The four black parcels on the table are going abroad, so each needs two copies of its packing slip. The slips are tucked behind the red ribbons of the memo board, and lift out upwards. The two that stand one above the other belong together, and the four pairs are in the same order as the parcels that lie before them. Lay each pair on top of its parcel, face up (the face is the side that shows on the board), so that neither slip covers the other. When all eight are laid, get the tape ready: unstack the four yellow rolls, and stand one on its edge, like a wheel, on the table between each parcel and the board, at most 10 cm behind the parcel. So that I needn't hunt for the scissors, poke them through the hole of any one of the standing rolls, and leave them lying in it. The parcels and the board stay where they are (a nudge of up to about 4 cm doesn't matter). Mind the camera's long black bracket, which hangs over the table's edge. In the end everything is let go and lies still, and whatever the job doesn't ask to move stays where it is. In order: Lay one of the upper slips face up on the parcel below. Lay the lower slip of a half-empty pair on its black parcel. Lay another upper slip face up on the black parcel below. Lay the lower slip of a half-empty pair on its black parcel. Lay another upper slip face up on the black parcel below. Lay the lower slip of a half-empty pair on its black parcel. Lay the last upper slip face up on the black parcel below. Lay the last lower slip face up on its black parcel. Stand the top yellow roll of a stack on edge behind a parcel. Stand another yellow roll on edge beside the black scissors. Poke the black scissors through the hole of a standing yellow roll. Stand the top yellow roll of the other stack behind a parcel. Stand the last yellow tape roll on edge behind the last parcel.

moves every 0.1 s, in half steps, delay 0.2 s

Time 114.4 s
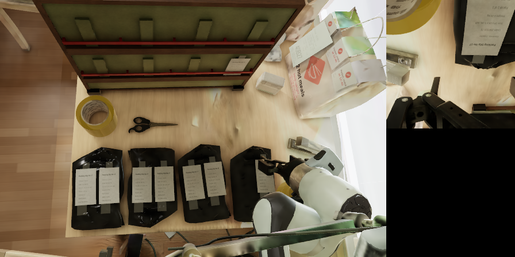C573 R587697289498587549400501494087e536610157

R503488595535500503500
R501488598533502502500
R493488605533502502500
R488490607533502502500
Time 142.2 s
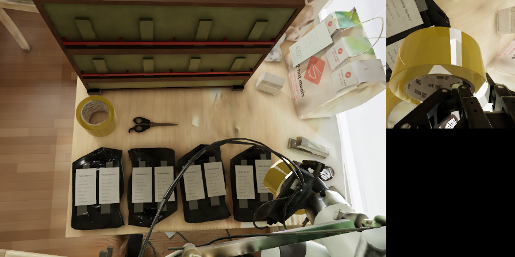C573 R594684277506579560533441574023e538609138

R497500573526540539490e497518553
R495504577525540538490
R497504578523540537490
R496506582525540538490
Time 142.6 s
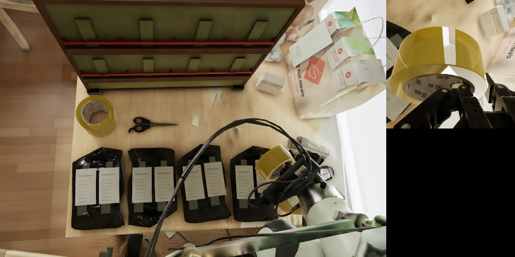C573 R590684287503573568560444557023e538611143

R497510585526540537490
R496522587526540537490e488534577
R495532588526540537490e481538585
R496546587524538536490
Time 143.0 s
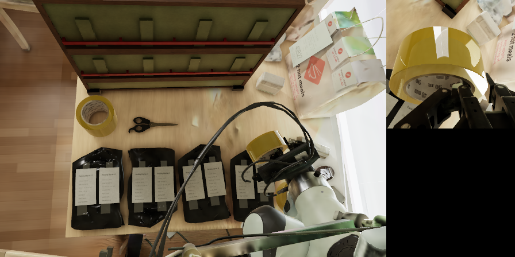C573 R586686297504567574579453539023e537614151

R499554586523538533490
R506546569520532527490
R513554555516528520490
R518556542514524517490e472554560
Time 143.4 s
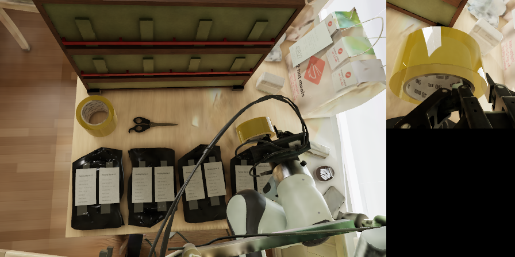C573 R581693308505561579591465522023e534619160

R523554533513522514490e470550555
R522548530511518508490
R522530526509512500490
R524526520508508498490
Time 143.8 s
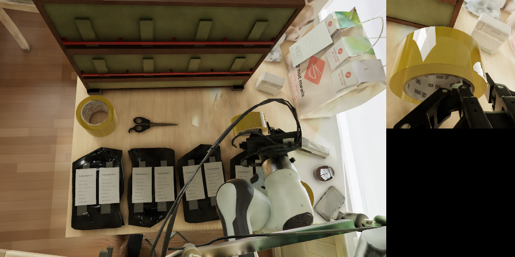C573 R579702312506559581596475511023e532625166

R525524513506506497490
R526524512507506495490
R524522511507504495490e484520525
R520520513507504495490e483518527
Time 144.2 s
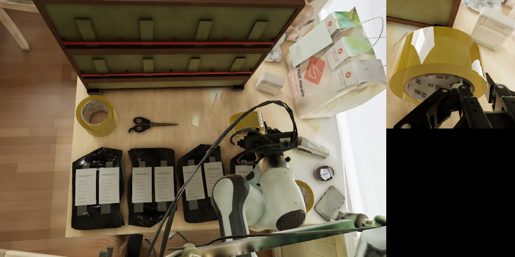C573 R580706313507559581597476509023e530628169

R517518514507504495490
R518518512506504494490
R519516510506506494490
R522512510506506494490
